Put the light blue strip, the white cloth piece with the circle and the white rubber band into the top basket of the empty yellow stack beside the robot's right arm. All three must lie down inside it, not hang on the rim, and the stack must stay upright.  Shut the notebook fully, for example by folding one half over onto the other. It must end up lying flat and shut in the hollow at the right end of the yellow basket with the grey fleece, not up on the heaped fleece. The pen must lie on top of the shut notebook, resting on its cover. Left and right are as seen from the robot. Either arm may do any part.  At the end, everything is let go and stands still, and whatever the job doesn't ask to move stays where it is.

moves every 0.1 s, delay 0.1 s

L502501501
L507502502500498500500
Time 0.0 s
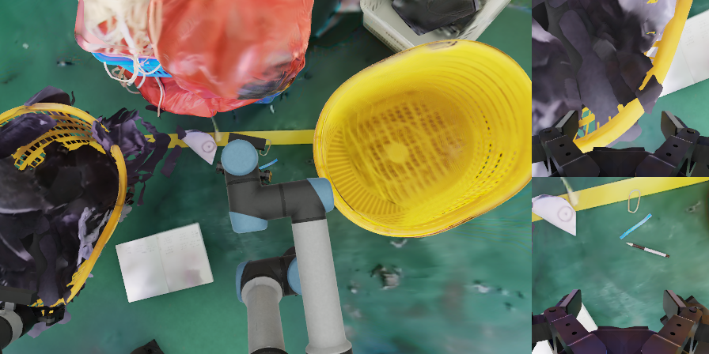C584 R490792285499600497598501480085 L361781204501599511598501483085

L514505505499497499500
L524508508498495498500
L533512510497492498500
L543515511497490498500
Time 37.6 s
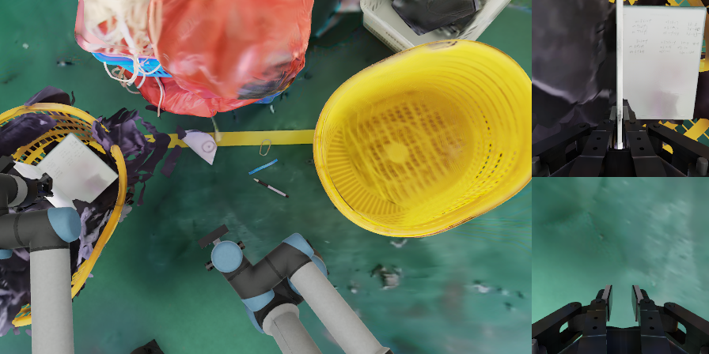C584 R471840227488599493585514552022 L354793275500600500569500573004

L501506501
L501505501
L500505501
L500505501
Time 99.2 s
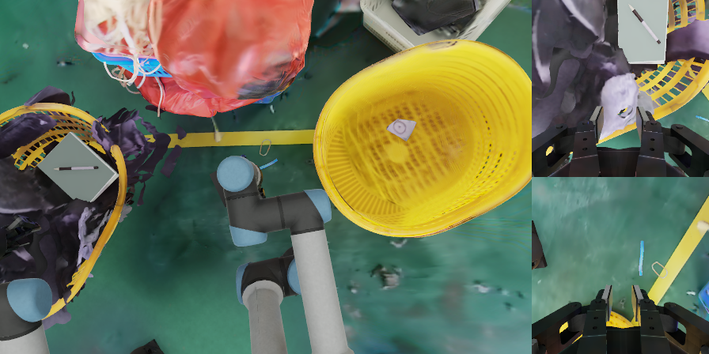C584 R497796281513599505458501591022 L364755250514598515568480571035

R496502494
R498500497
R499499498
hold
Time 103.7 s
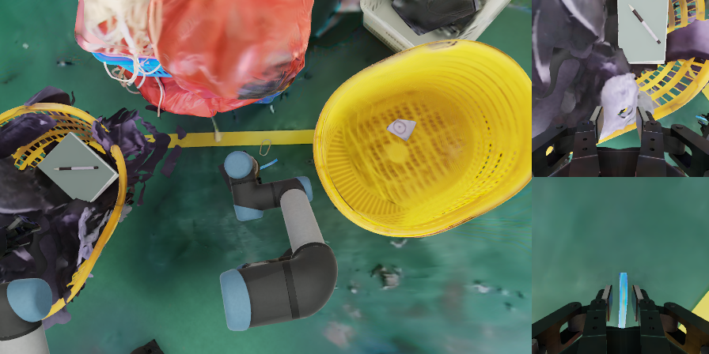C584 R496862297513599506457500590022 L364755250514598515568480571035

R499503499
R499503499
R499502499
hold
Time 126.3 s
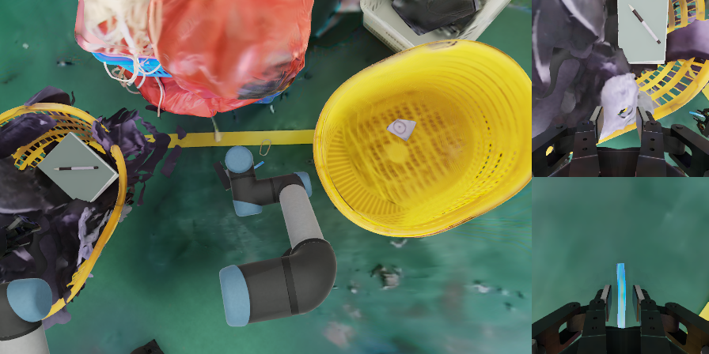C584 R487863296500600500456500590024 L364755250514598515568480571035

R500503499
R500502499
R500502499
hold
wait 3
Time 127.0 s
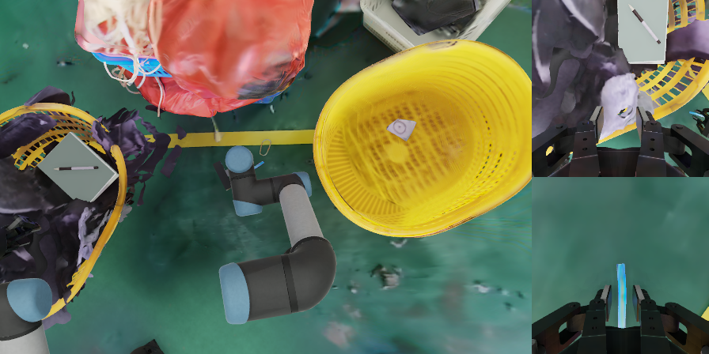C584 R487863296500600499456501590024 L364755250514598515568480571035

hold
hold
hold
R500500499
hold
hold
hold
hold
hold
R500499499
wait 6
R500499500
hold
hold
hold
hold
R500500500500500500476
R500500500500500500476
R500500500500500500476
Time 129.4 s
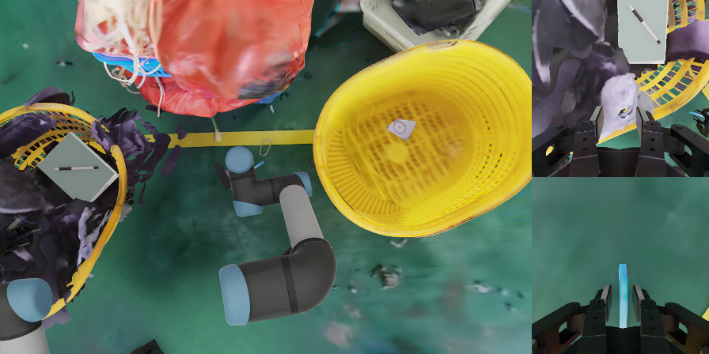C584 R487863296500600499456501590024 L364755250514598515568480571035

hold
R500500500500500500483
R500500500500500500491
R500500500500500500491
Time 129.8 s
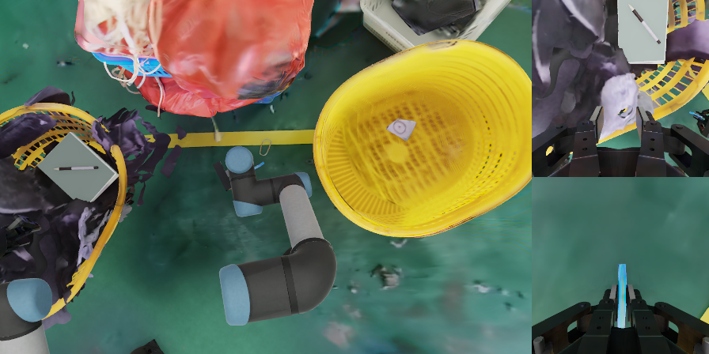C584 R487863296500600499456501590009 L364755250514598515568480571035

R500500500500500500491
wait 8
R500492500
R500484499
R502468494500503500491
R504454490500505500491
R506438484500509500491
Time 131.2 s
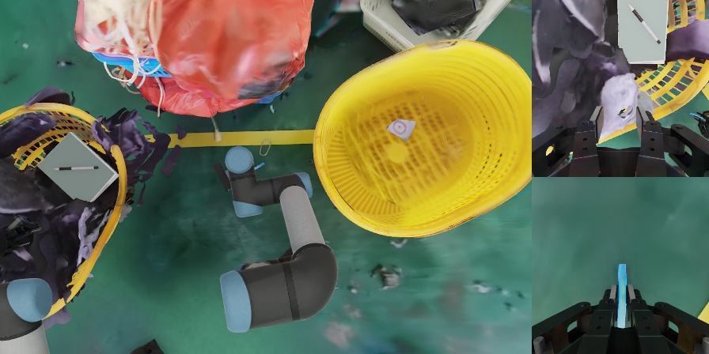C584 R487859294500600499457501590009 L364755250514598515568480571035

R509426480500511500491
R510418476501512500491
R511413474501513500491
R509432480501510500491
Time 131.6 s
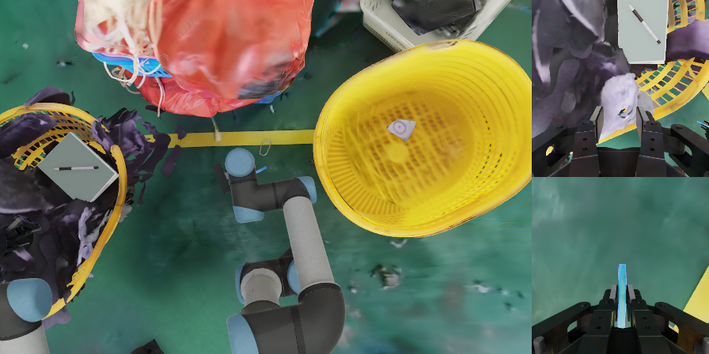C584 R489841289500600499465501594009 L364755250514598515568480571035

R510431480501511500491
R512429480500511500491
R516422479500512500491
R520416478500513500491
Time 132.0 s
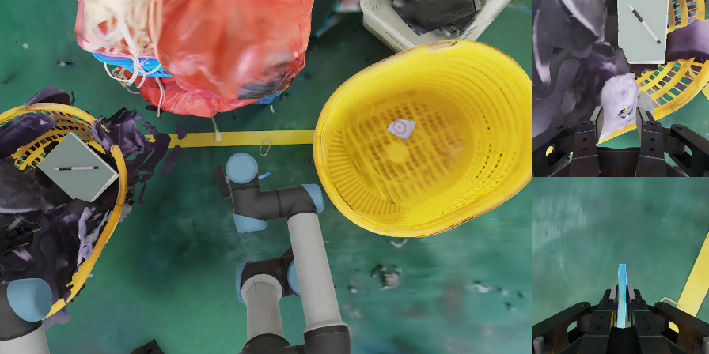C584 R491825284500600499473501596009 L364755250514598515568480571035

R517433483501511500491
R521432485501511500491
R525431486501511500491
R532425488501512500491
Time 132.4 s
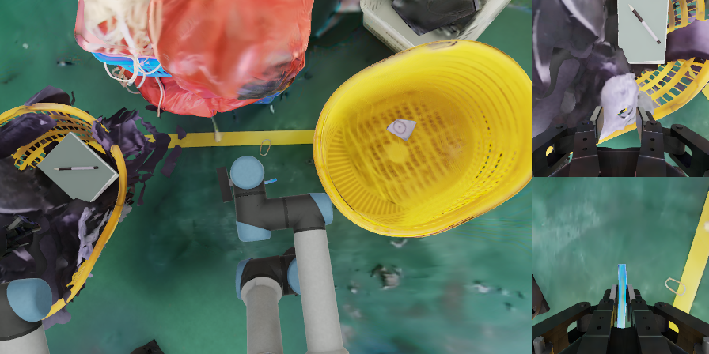C584 R496808279500600499482501598009 L364755250514598515568480571035

R538420488500513500491
R531437491500511500491
R536437493500511500491
R540437495500511500491
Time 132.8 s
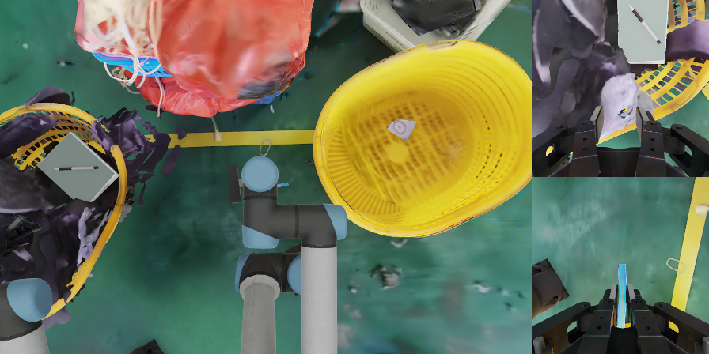C584 R503791276500600499492501600009 L364755250514598515568480571035

R547432497501512500491
R553428498501513500491
R542443498501510499491
R544443499501510499491
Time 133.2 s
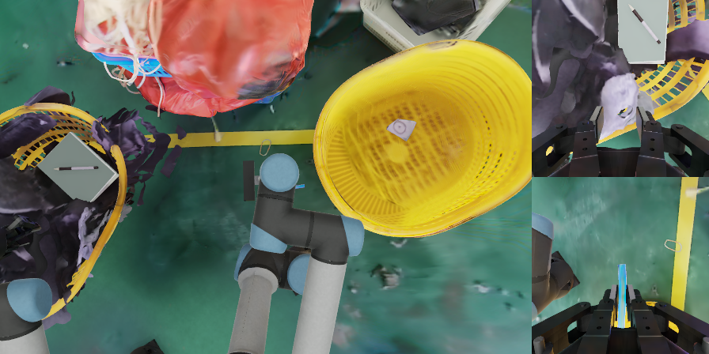C584 R514775276499600499502501600009 L364755250514598515568480571035

R546441499500510499491
R547441500500510500491
R548441500500510500491
R536455500500508500491
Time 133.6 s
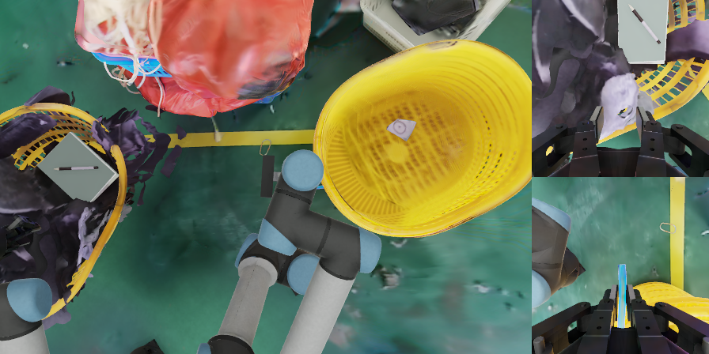C584 R525762275500600499510501599009 L364755250514598515568480571035

R525470500500506500491
R514482500500503500491
R508491501
R504495501
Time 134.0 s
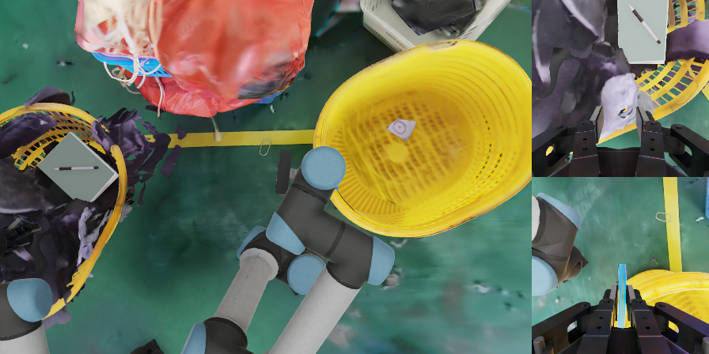C584 R530755275500600499515501599009 L364755250514598515568480571035

R503497501
R502498501
hold
hold
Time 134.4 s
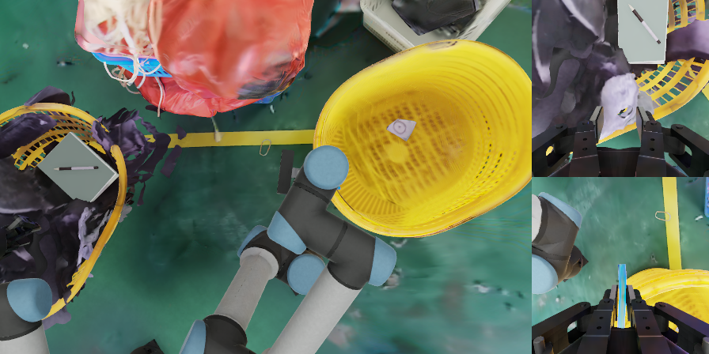C584 R531754275500600499515501599009 L364755250514598515568480571035

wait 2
R502503503
R510508513
R522517529
R538529546
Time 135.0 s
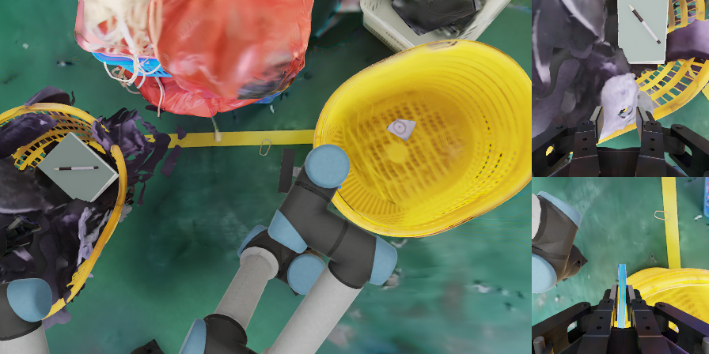C584 R533755277500600499515501599009 L364755250514598515568480571035

R554543562
R570559574
R584575580
R568563563
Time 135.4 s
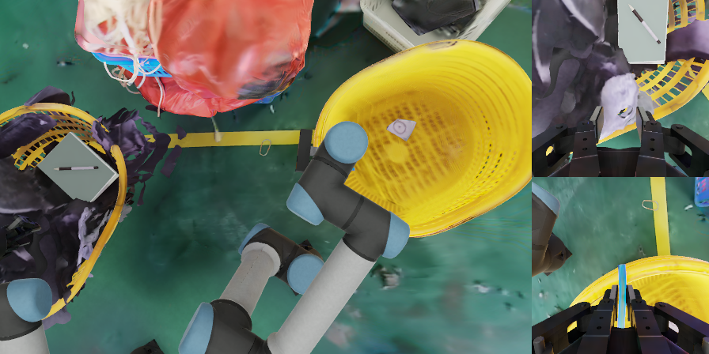C584 R547765292500600499515501599009 L364755250514598515568480571035

R575575561
R581587558
R565572544
R573586542
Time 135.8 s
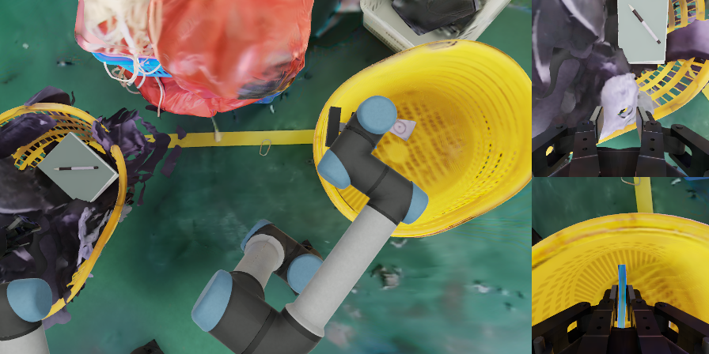C584 R566783307500600499515501599009 L364755250514598515568480571035

R577598537
R562581527
R566593523
R566601516
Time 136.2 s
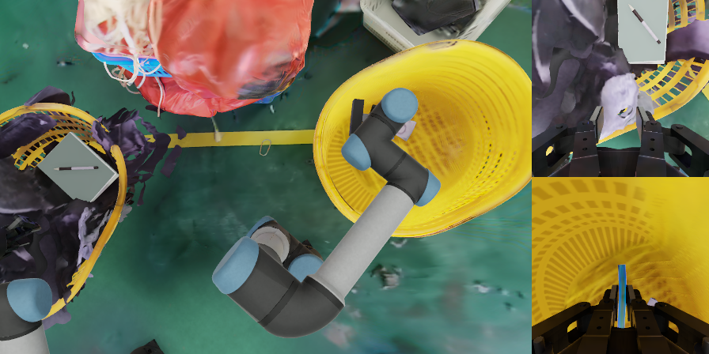C584 R583803315500600499515501599009 L364755250514598515568480571035

R567610510
R552588505
R547588499
R541583494
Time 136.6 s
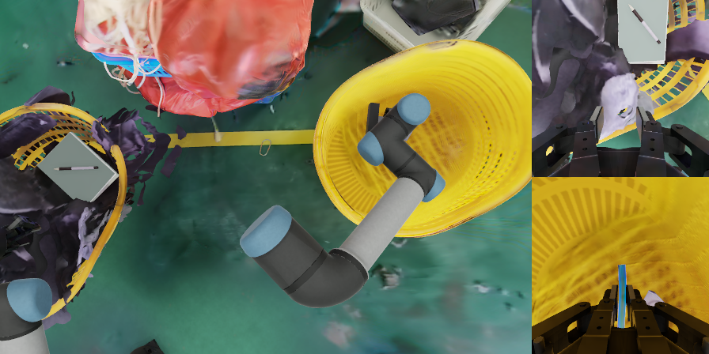C584 R598826317500600499515501599009 L364755250514598515568480571035

R536579491
R530570489
R521554490
R513536492
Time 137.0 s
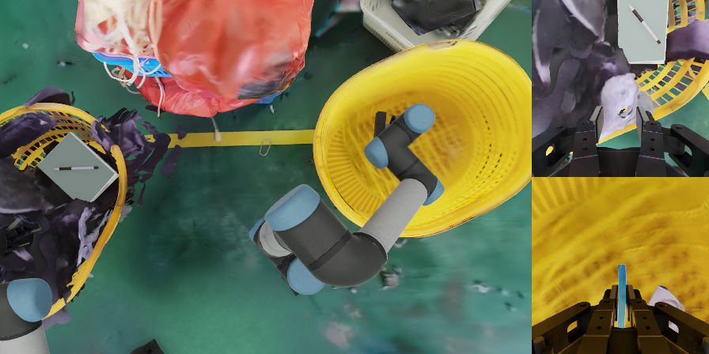C584 R606844316500600499515501599009 L364755250514598515568480571035

R506522494
R502512496
R500507497
R499504498
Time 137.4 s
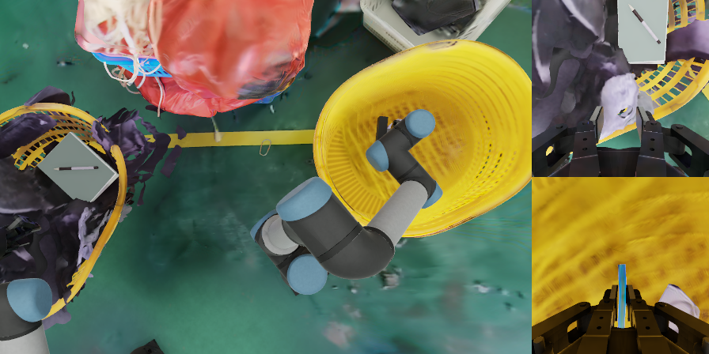C584 R608849315500600499515501599009 L364755250514598515568480571035

R499503498
R499502499
R499502499
hold
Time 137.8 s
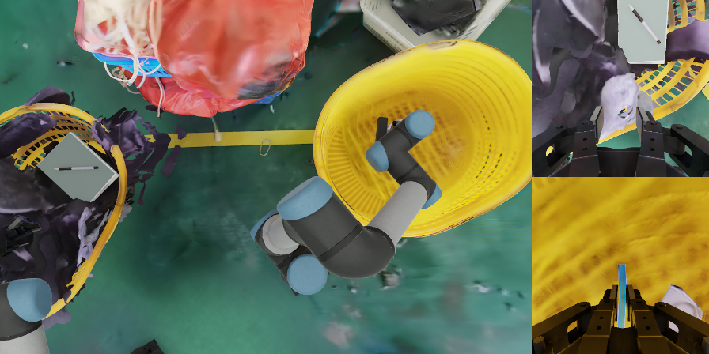C584 R608849314500600499515501599009 L364755250514598515568480571035

hold
hold
hold
hold
R500498501501500500533
